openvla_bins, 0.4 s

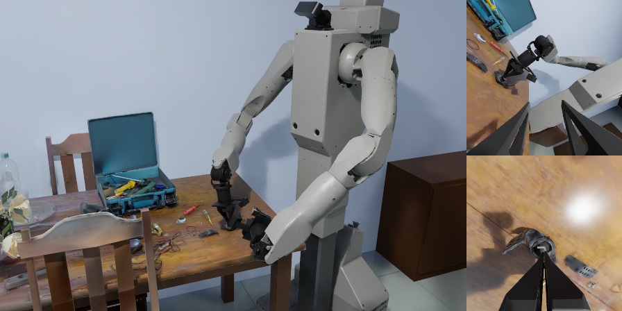R -20 272 1747, 16 95 25, -50 30 -81, 1. L 70 214 1506, -16 -45 88, 46 -82 -33, 52. Base. Head -23 60. Camera 894, 0 -94 -34

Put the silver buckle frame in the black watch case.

127 134 129 128 129 129 0 128 128 128 128 128 128 153 128 128 128 128 128
